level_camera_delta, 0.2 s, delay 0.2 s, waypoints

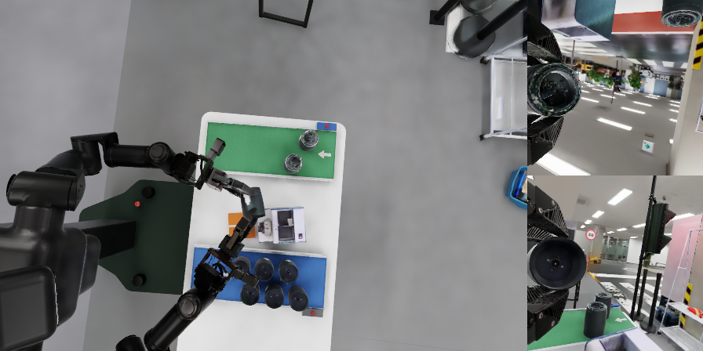R -26 997 -26, 56 9 82, 8 98 -16, 75. L -29 1006 7, 91 -7 -40, 1 -98 19, 69. Camera 1283, -1 100 8, 100 1 0

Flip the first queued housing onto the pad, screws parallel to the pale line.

R498503503500499500454 L498502500500500500525
